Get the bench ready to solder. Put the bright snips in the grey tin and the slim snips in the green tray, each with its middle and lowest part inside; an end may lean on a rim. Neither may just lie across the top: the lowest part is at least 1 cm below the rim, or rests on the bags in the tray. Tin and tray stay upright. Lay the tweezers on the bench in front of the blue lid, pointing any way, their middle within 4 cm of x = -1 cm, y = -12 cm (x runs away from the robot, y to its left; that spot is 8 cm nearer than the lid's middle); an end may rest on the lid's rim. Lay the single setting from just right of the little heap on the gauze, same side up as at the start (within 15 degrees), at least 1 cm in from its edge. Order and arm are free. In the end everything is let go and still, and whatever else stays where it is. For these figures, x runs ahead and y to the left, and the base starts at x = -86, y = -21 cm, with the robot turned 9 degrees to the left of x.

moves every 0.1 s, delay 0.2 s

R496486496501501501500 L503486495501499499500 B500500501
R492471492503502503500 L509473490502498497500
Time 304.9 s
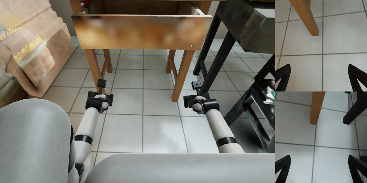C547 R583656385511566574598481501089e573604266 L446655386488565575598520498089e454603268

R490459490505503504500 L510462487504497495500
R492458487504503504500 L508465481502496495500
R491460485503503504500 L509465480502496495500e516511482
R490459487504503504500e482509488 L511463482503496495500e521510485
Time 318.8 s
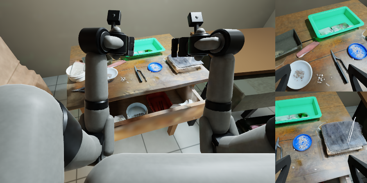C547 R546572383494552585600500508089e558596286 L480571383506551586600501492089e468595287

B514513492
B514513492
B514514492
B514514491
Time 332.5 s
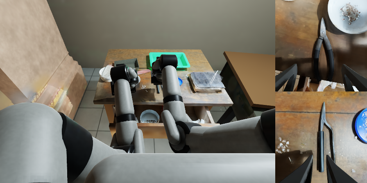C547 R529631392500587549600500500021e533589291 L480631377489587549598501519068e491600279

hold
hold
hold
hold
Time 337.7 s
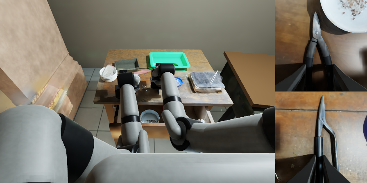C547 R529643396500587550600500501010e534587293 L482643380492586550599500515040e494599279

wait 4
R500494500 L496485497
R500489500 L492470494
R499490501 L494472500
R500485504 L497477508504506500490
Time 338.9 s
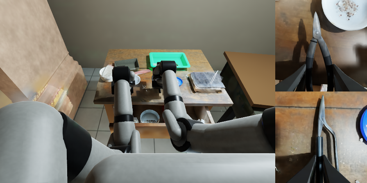C547 R532638394501589546600499501010e535587294 L480633380502586552600498500039e482600279

R519479509499501501490 L499489522507518500490
R520480509499501500490 L502489522507519499490
R518480509499500500490 L501489521507519499490
R517482508 L500489521507519500490
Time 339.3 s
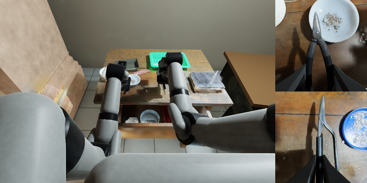C547 R540632396501590544600499500010e539584298 L481631387517581556597497475039e467598282

R519482508499500501490 L501489521507519500490
R511487506 L501490513504511500490
R510486507500501500490 L501490512504510500490
R509488506 L504492512504512499490
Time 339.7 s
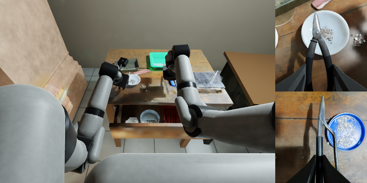C547 R546628397501591541600499500010e543581301 L480630392527578556591499458039e457595284

R509485507500500501490 L503490514505512499490
R506488506 L500491509503507500490
R505490505 L503492508503507500490
R503492504 L505492508503508499490
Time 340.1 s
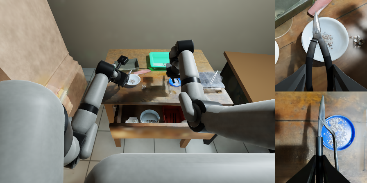C547 R549625398501592540600499499010e546578302 L481629395535576555585500447039e453592286

R505491504 L503492508503507499490
R505490505500500501490 L502491508503507500490
R505490505 L503491509503507499490
R505490506 L503491508503507499490
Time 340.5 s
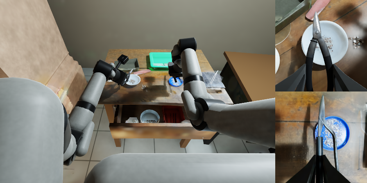C547 R551624398501592538600499500010e547577303 L482629397540575553580500440039e451589287

R502492505 L503492506503505500490
R500493504 L502493504502503500490
R498495503 L503493503
R498495503 L503493503
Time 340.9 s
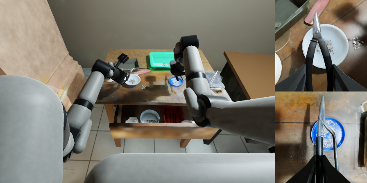C547 R553623399501592538600499499010e549576304 L482628399543574552577501436039e450588288

R498495503 L503493503
R497495503 L503493503
R498496503 L502495502
R499496502 L501497501
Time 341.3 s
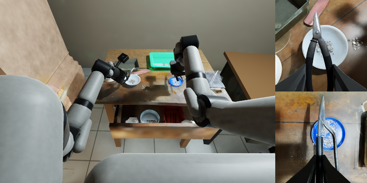C547 R553623399501592538600499499010e549576304 L482627399543573552576502435039e450588288

R500497501
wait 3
B505500500
B510500500
B515500500
B518501500
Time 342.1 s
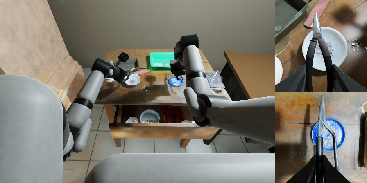C547 R553622399501592538600500499010e549575305 L482627400544573552575502434039e450587289

B519501501
B519501501
B519501500
B519501500
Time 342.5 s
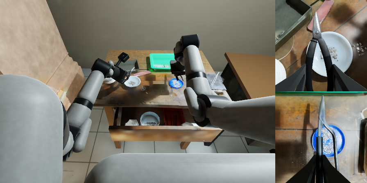C547 R553622399500592538600500499010e549575304 L482627400544573552575502434039e450587289

B519501500
B519502500
B519502500
B519502500
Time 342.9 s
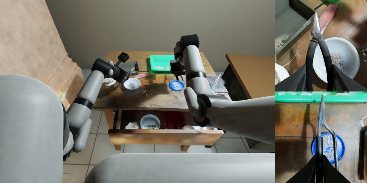C547 R553622399500592538600500499010e549575304 L482627400544573552575502434039e450587289

B519502500
B519502500
B519502500
B519502500
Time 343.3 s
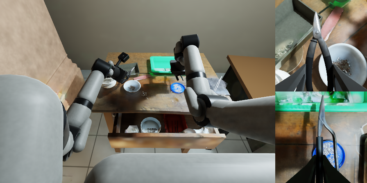C547 R553622399500592538600500499010e549575304 L482627400544573552575502434039e450587289

B519502500
B519502500
B519501500
B519501500
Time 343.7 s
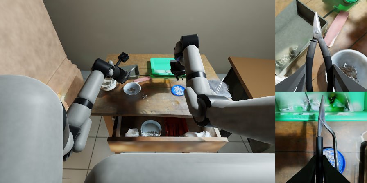C547 R553622399500592538600500499010e549575304 L482627400544573552575502434039e450587289

B519501500
B519502500
B519502500
B519502500
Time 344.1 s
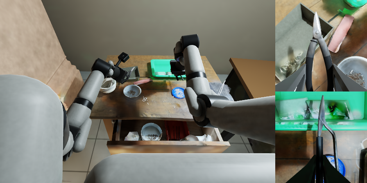C547 R553622399500592538600500499010e549575304 L482627400544573552575502434039e450587289

B519502500
B519502501
B519502501
B519502500
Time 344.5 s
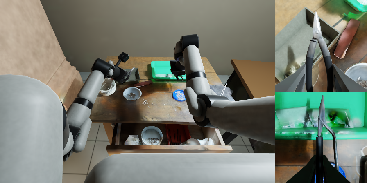C547 R553622399500592538600500499010e549575304 L482627400544573552575502434039e450587289

B518502500
B518501500
B518501500
B519501500
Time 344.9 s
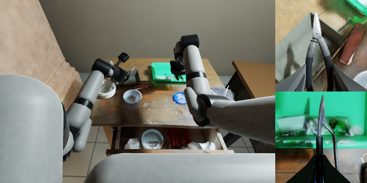C547 R553622399500592538600500499010e549575304 L482627400544573552575502434039e450587289

B519502500
B519502500
B519502500
B519502500
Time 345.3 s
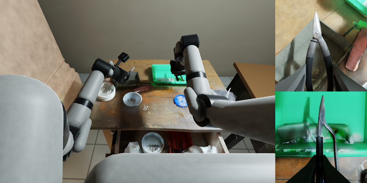C547 R553622399500592538600500499010e549575304 L482627400544573552575502434039e450587289

B519502500
B514501500
B509501500
hold
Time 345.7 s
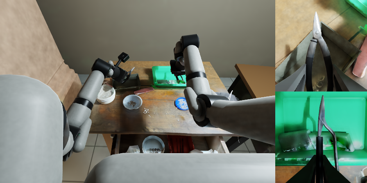C547 R553622399500592538600500499010e549575304 L482627400544573552575502434039e450587288

hold
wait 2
R493508504 L498508503500499500490
R487515508500499500490 L496516506
R484517507 L496519505
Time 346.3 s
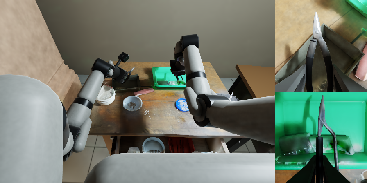C547 R553623400500592539600501499010e548575305 L482628400544573552575502434039e450587289

R491508504 L497507505
R498505503 L498503504
R501507503 L498504504
R500511500 L498507503
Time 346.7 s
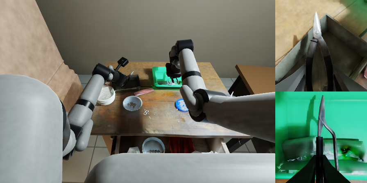C547 R548628402499592539600501500010e546572306 L481634401544574551575501434039e451588289

R500511498 L498507502
R500507500 L499505502
R500509499 L498506501
R500510498 L498506501
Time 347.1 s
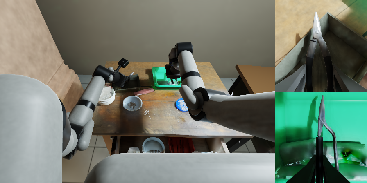C547 R548632402499592539600501500010e545572306 L481637401544573551575501434039e452588290

R501508499 L498507501
R501506499 L499504501
R501503499499499499514 L498502500501498500519
R501500500500499498512 L498500501501498500519
